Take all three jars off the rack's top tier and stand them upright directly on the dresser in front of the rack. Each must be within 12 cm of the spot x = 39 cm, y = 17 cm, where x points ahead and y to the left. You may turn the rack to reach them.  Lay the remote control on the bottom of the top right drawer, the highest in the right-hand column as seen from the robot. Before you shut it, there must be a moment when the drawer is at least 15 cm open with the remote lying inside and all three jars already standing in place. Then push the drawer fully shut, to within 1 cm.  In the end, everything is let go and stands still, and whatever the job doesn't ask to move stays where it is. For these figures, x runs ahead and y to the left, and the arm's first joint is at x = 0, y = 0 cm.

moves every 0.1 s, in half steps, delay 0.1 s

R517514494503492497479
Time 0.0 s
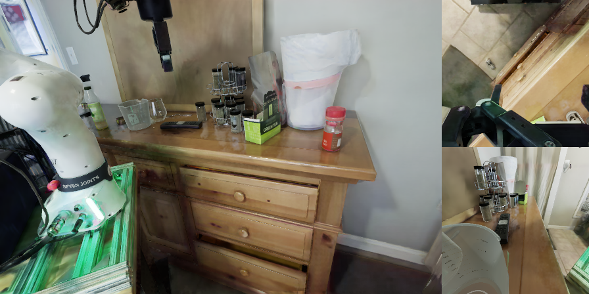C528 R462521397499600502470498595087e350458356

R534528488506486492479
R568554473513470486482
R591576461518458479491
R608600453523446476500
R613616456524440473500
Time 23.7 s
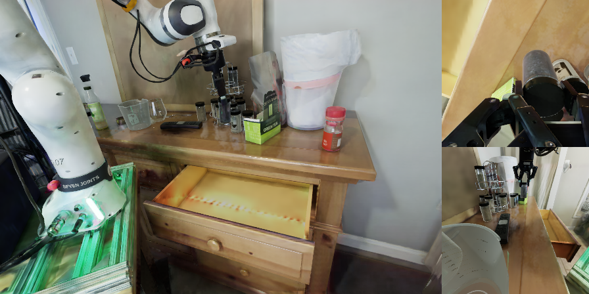C528 R495562439515599501491501600045e402441375

R499566488501496496490
R502544489
R500532490
R498528490
R498518490503500495533
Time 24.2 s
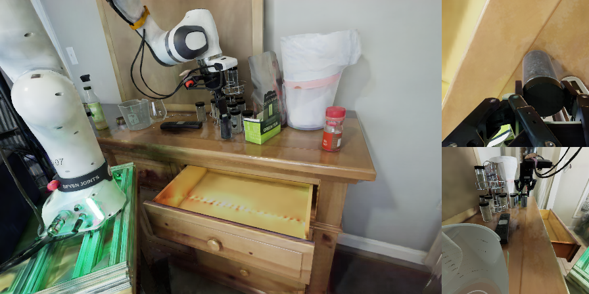C528 R495573438515599500489501599045e409442380

R498508490503500495533
R495500489503500495533
R495500487503500495525
R495496487503500495516
R495496487501500496508
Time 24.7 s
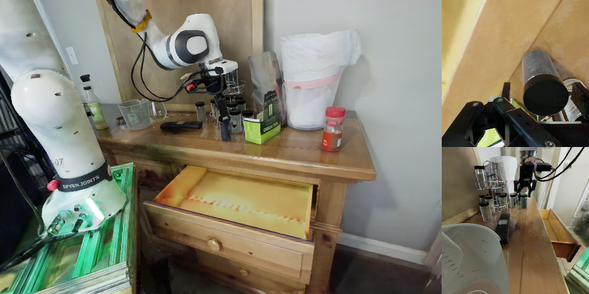C528 R496575439515599501489501599073e410442381

R493494489
R492492492
R493490496
R493490498
R496492499
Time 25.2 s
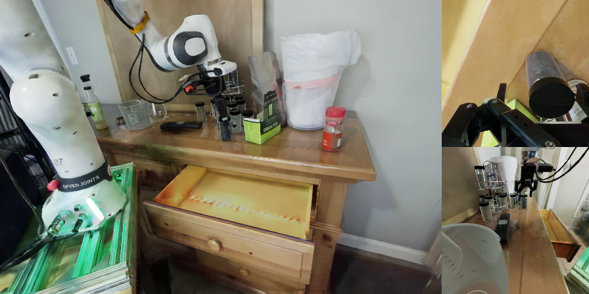C528 R495575437517599501489501599078e409442380

R498496499
hold
hold
hold
hold
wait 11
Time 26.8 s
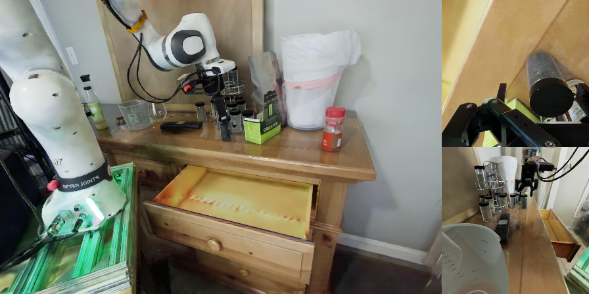C528 R495574437517598501489500599078e408441379

hold
R505498503
R505498503
hold
hold
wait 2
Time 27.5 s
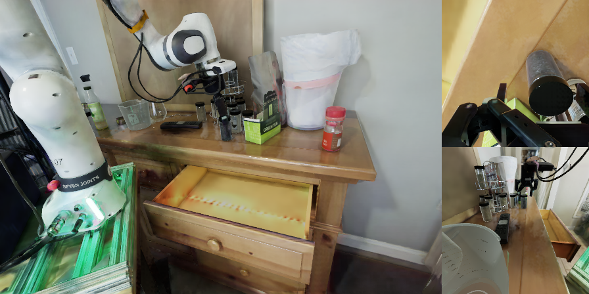C528 R495574437517599501489501599078e408441379

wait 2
R498474500
R498448500
R499400504502502500500
R496358507
R490326527508514500500
R484310545513522501500
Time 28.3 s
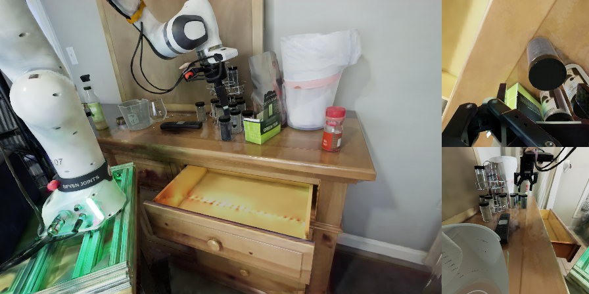C528 R498559438518598499493502600078e403441376

R482310562515530502500
R482318570516536504500
R481336591516540504487
R484352609516542506487
R479392641514538505490
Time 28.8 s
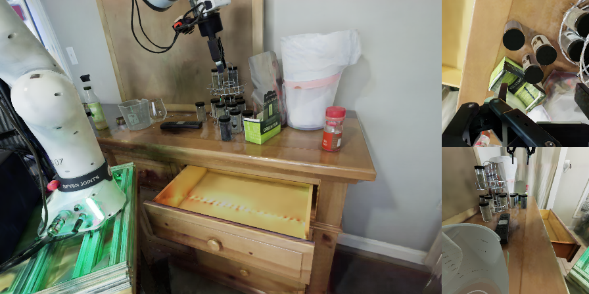C528 R497528447519598502512496599070e395441372

R477428668514534505500
R477472691512530507500
R477502701510528508500
R483516692508526508500
R489518680505524505500
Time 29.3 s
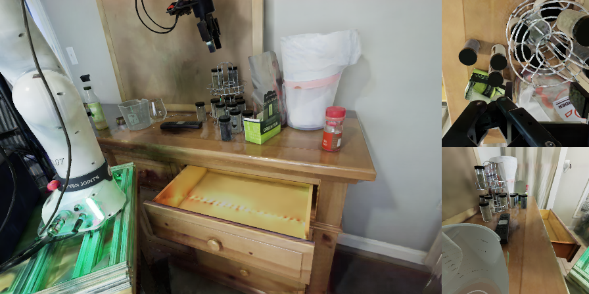C528 R492515479520598505535488593065e403442382

R494514644503518505500
R495508613503514503500
R499502572503508503500
R500498541
R497496523
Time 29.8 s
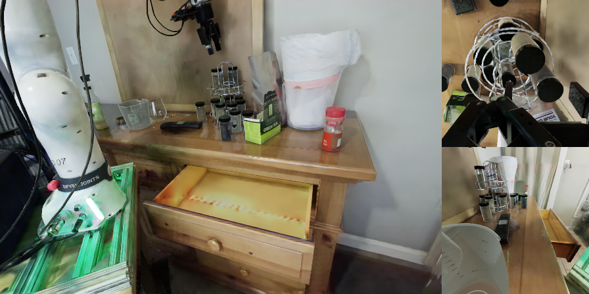C528 R491517497520598505543487589065e413445393

R494496516
R491498513
R491500513
R490502511
R494504508
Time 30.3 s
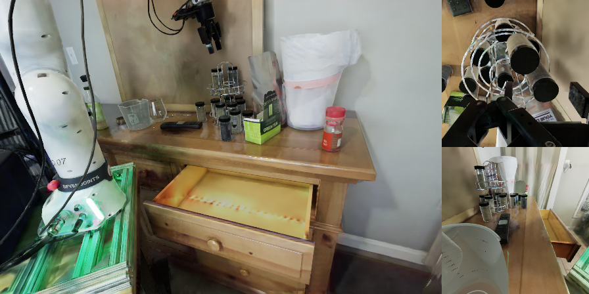C528 R491517499519598505543487589065e414445394

R495502505
hold
hold
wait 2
R500522500497500505500
R500546498496500507500
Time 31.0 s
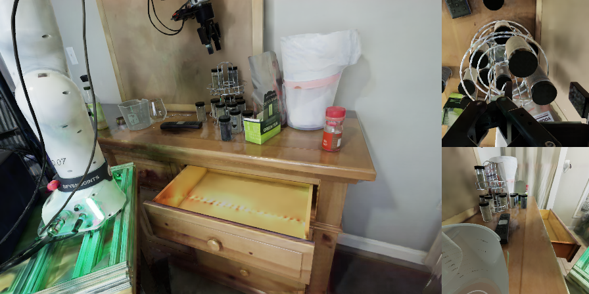C528 R491517499519598504543488589065e416446395

R502578500491500513500
R502600500489500515500
R502598500489500515500
R502584500491500513500
R502562500494500510500
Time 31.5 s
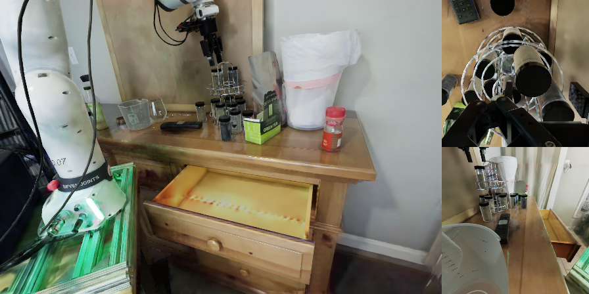C528 R490533499511599497544498590065e420448399

R502546500496500507500
R502524500
R504510499
R504502499502500500460
R504498499502500500460
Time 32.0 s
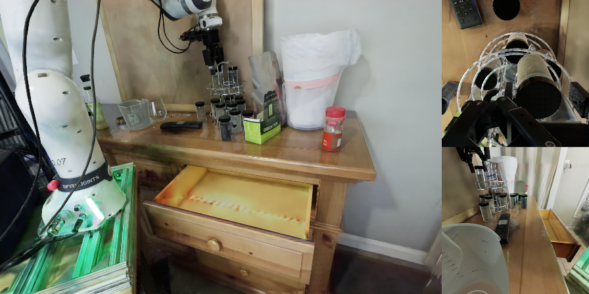C528 R490539499508600495544501590062e423450401

R502498500502500500460
R502498500502500500460
R502498500502500500460
R500498500502500500460
R500498500502500500460
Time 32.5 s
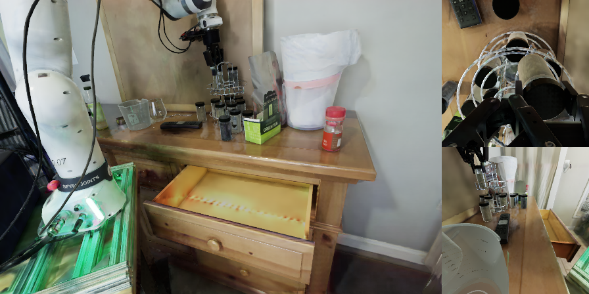C528 R491539499508600495544501590045e423450401

hold
hold
hold
hold
R495482495
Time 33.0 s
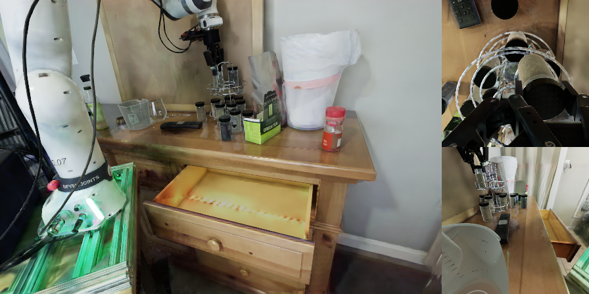C528 R491539499508600496544500590045e423450401

R493464489
R491446490
R491432490
R488412493
R487396497
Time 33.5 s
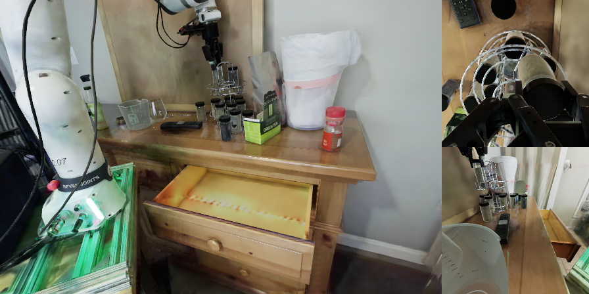C528 R490532499509600497545498589045e421449400

R474404488497490503490
R463418476497484503490
R437452443495470503490
R415476414495458503490
R409510374494452501490
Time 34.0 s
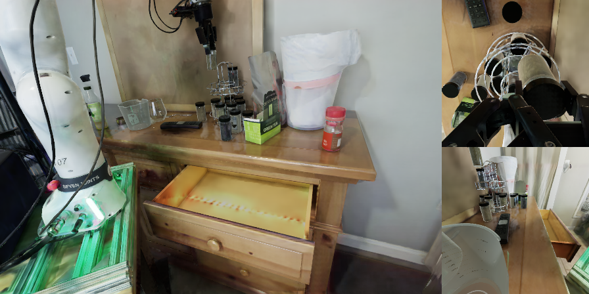C528 R483516496508600499535498594045e413445393

R414532342496450499490
R444556320498456499490
R467574308499462496490
R488586307499466496490
R497592313501468496490
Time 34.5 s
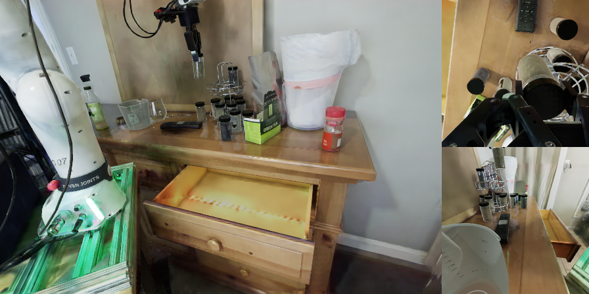C528 R473523472507600498511501599045e398441378

R499596321501468498490
R499596329501468498490
R498612356501472496490
R497628386501478496490
R496644425499484494490
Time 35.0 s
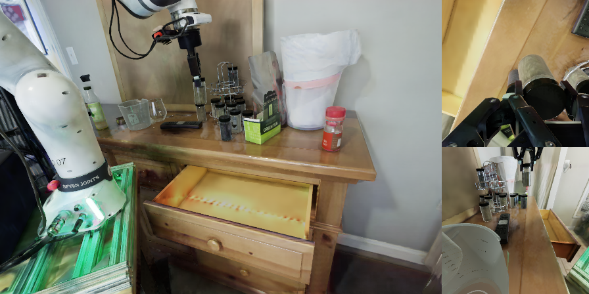C528 R475541443506600501495499600045e387442365

R497652455497488495490
R500630475497492495490
R507610486495492495490
R512580489493494498490
R515560492493494498490
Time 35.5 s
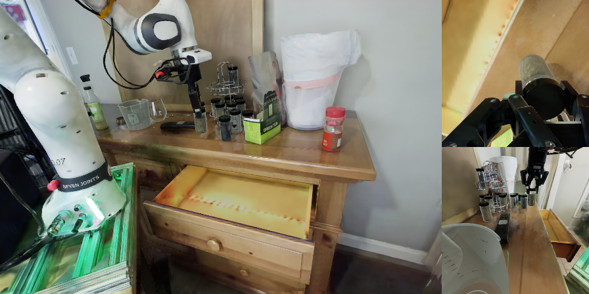C528 R472566436507600503492497600045e390441367

R515546492493494498490
R515542492493494496490
R513530493493494496533
R511520493495494495533
R511512493495496495533
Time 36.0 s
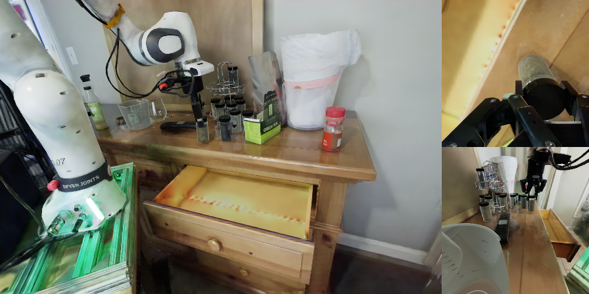C528 R473573436507600503491498600052e395440371

R509506494495496495525
R508506492493496498517
R506506492493496498508
R506506492495496497500
R503506497
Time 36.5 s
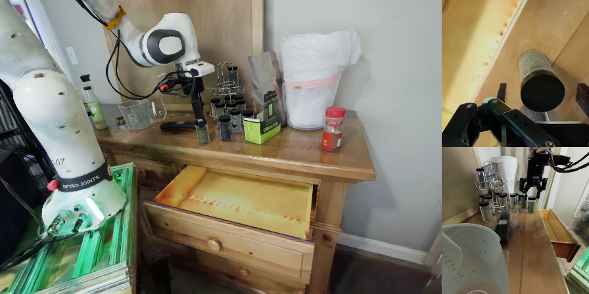C528 R474574435508600502489499599077e396440372

R502504500
hold
hold
hold
hold
hold
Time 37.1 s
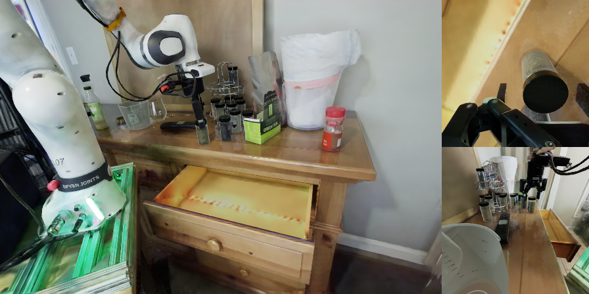C528 R474574435509600501489500599077e396440372

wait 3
R500474500
R500452500
R501406504
R499366504
R506336523500488500500
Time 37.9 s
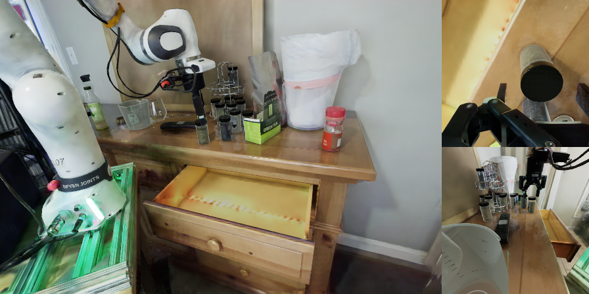C528 R476567436510600500490501599077e393441370

R509324543504478499500
R511324563506466499500
R514332573504462499500
R518342582504458501500
R524350589505456503500
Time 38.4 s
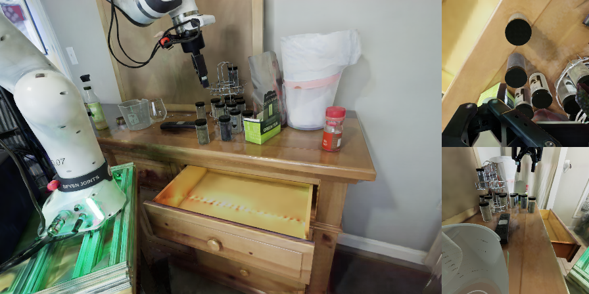C528 R482535446516599504475500597077e387442365

R537374608503458503488
R547398626503458505488
R561440648501462506491
R571474664500464508500
R577500673500466508500
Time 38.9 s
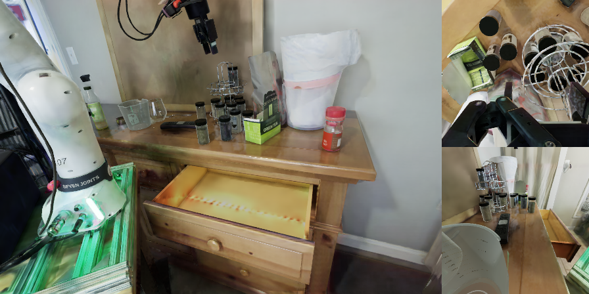C528 R490516463520597510457500590065e394441371

R582512675498468509500
R580512666499470506500
R577510656499472504500
R559504623499476504500
R546500594497478503500
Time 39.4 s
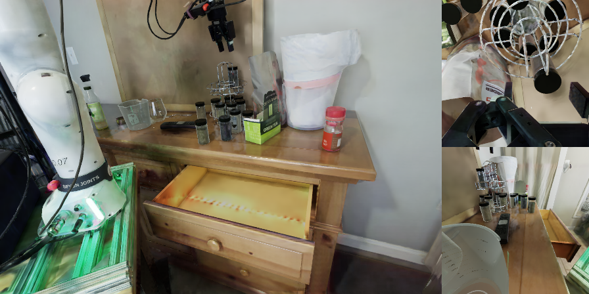C528 R505518494518597514444498583065e415445390

R524496558497484503500
R510492533497488503500
R499492515495490503500
R494492508495490503500
R491494504495490503500
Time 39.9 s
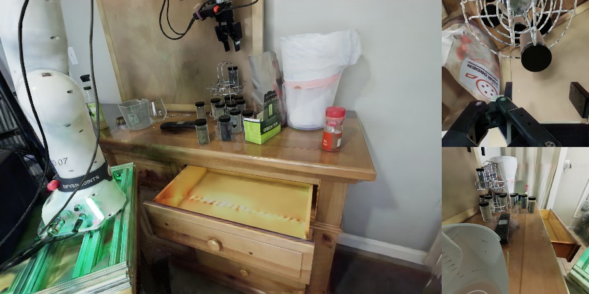C528 R509518500517597515441498581065e421448398

R493498506497492503500
R497500503
hold
hold
hold
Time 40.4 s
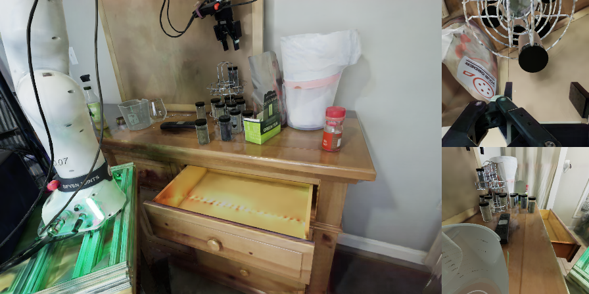C528 R508517501516598513438499579065e422449398

hold
hold
hold
hold
R497522503499500504500
R499544502495500505500
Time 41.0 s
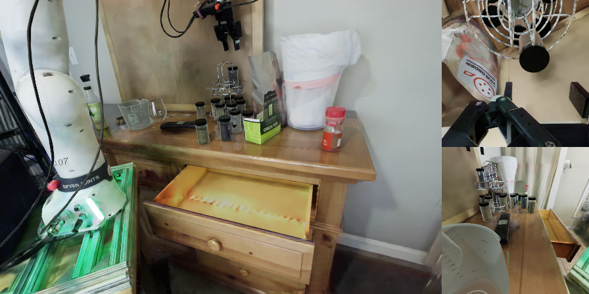C528 R508517501516598513438499579065e422449399

R500578502492500510500
R503602503488500511500
R503600503490500511500
R503586503492500510500
R503564503494500508500
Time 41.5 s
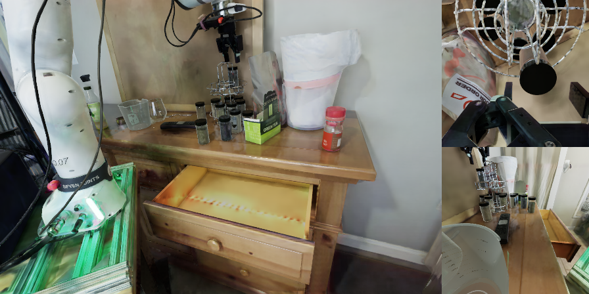C528 R508533500509599507438500579065e426452403

R503546505497500505500
R503526505
R501512506
R503502505502500500460
R503498505502500500460
